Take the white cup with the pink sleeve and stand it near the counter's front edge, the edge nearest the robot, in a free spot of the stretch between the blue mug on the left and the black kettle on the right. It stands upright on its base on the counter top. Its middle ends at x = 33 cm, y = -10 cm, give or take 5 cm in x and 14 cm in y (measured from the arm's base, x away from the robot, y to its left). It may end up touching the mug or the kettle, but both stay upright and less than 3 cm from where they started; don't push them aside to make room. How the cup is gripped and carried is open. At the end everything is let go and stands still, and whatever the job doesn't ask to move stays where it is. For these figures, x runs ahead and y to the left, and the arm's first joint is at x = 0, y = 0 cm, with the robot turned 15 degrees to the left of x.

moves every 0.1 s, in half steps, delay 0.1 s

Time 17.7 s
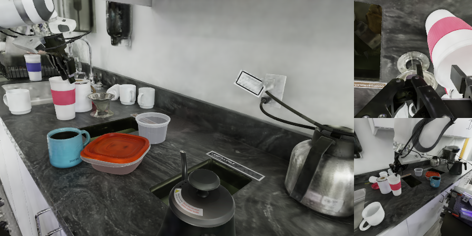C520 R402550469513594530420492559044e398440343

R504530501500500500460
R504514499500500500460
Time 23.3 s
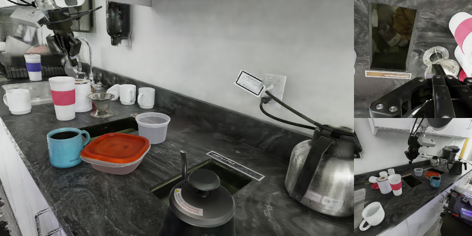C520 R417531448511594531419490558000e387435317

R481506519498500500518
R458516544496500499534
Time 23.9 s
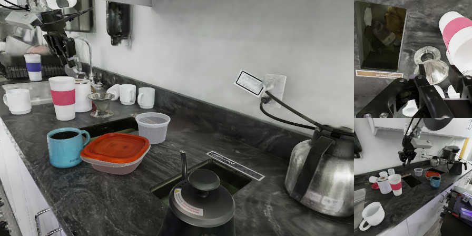C520 R407533458513594530419492558044e390435326

R462546561491502505500
R480534537491500505500
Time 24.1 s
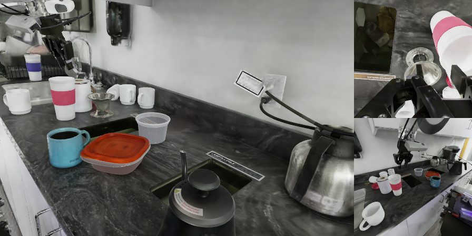C520 R404536462512595530419492559044e392436330

R489520520493500503500
R492508509494500501500
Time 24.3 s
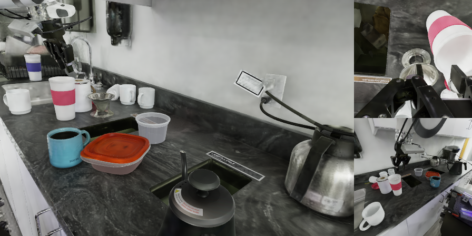C520 R403538465511595529420492559044e394437334

R494502501
R494502497
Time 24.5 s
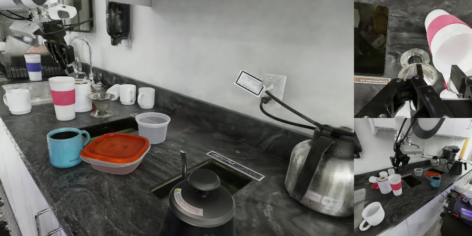C520 R403539466511595529420491559044e394437335

R493504495
R492504497
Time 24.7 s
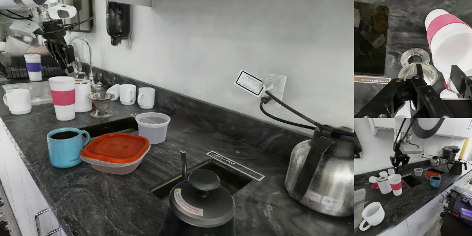C520 R403539465511595528420492559044e394437335

R494504499
hold
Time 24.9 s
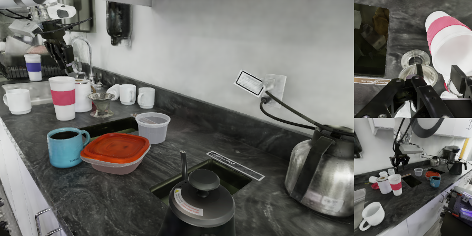C520 R402539465511596527420493559044e394437336

hold
hold
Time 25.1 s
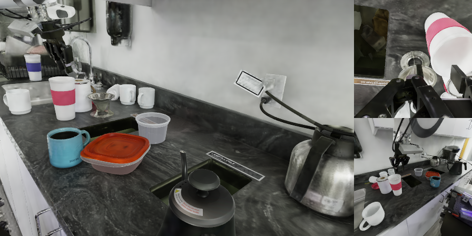C520 R402539465511596526420493559044e394438336

hold
hold
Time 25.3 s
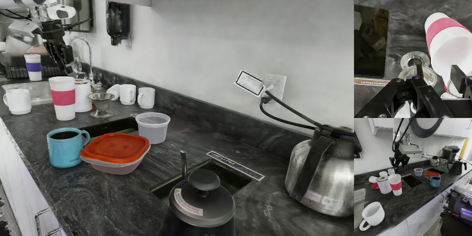C520 R402539465511596526420493559044e394438336

hold
hold
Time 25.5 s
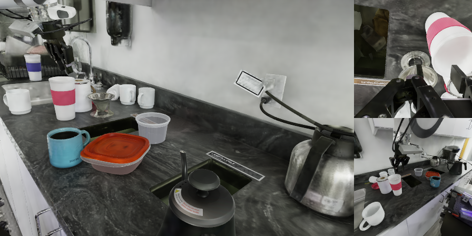C520 R402539465511596526420493559044e394438336

hold
R500510500
R500522502
R499544506502500502500
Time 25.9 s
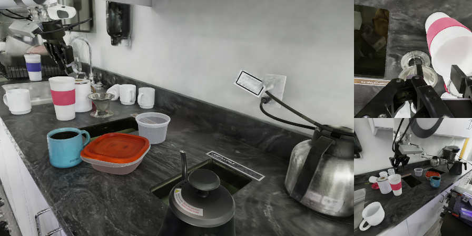C520 R402540465512596526420494559044e395438337

R496562510
R498572514
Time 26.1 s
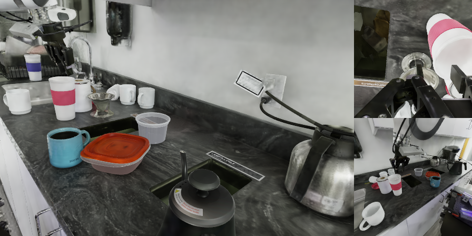C520 R403542465512596525420494559044e395438338

R497576516506500503500
R498566514506500503500
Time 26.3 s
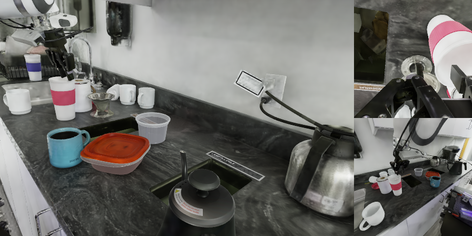C520 R403547466511596525420494559044e397439341

R496552512506500503500
R495532507506500503460
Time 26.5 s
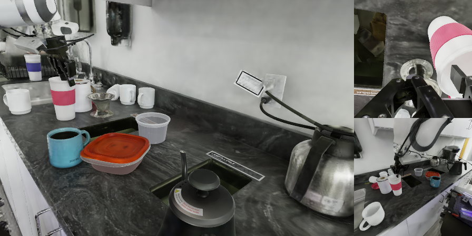C520 R403553467511596525420494559044e398441344

R495514505506500503460
R495504503506500503460
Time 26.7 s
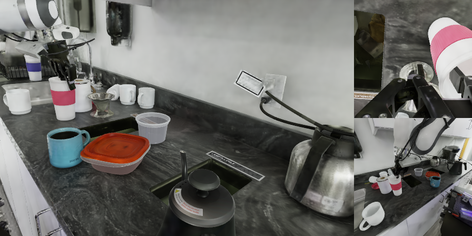C520 R403555467511596525420494560036e399441345

R497500504506500501468
R497498504506500501477
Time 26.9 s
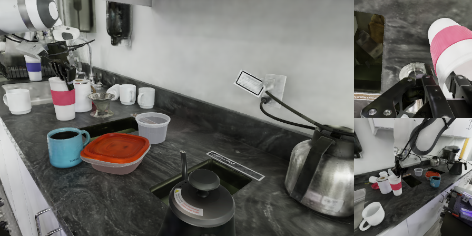C520 R403555467510596525420494560017e399441346

R497498504506500501487
R498500500504500501491
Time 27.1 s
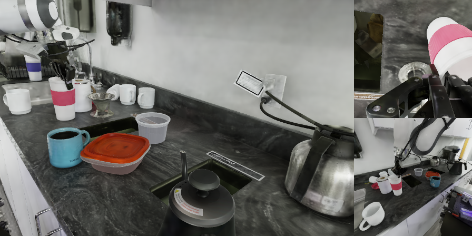C520 R402555468510596525420493559009e399441346

R498500500504500501491
R498500498502500500491
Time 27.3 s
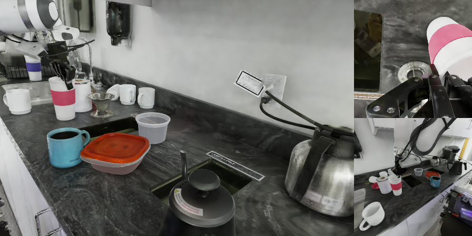C520 R402555468510596526420492559009e399441346

hold
R499500496
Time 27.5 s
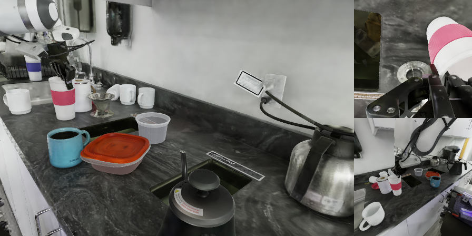C520 R402555468510596527420492559009e399441346

R501500496
hold
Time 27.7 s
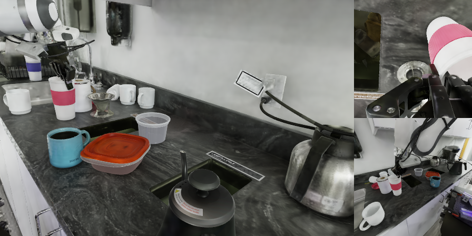C520 R402555468510596527420492559009e399441345

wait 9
R500494498
R500488498
R500482498
R500474500
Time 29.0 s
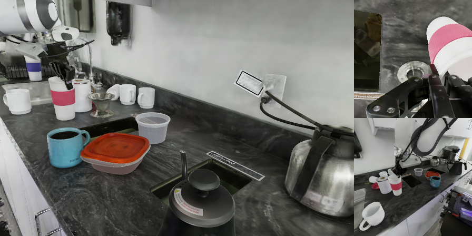C520 R402555468510596527420492559009e399441345

R500474500
R500474502
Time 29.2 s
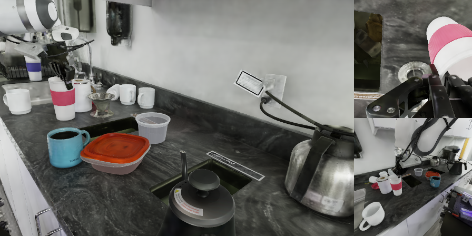C520 R402555467510596527420492559009e399441345

R499476504
R497478504
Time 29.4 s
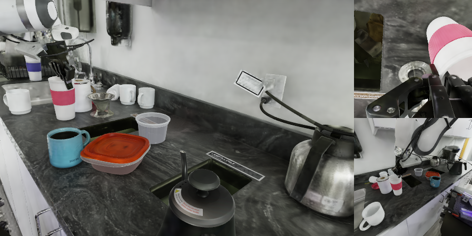C520 R403555467511596527420492559009e399441344

R497478506
R497480506
